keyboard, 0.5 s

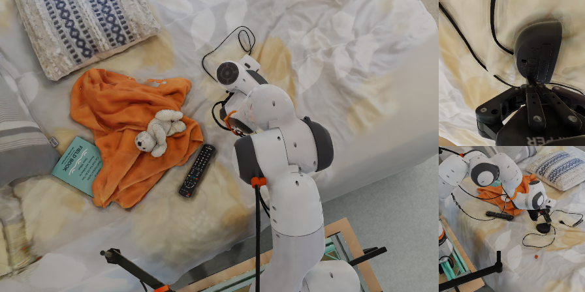R 97 1361 685, 21 92 33, -97 22 2, 0. Camera 1396, 0 95 31, 100 0 0

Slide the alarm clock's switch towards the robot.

> d8 r24 s6 x1
